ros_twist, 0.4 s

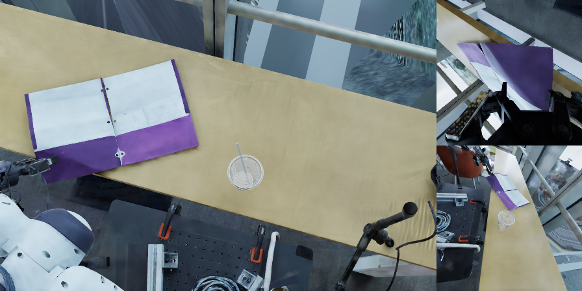R 374 526 49, 63 -49 -60, -4 75 -66, 61. Camera 177 -35 1422, 26 7 -96, 28 -96 0

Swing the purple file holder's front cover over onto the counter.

twist: {linear: {x: 0.000, y: -0.001, z: 0.000}, angular: {x: 0.00, y: 0.00, z: 0.00}}
gripper: {position: 0.062}
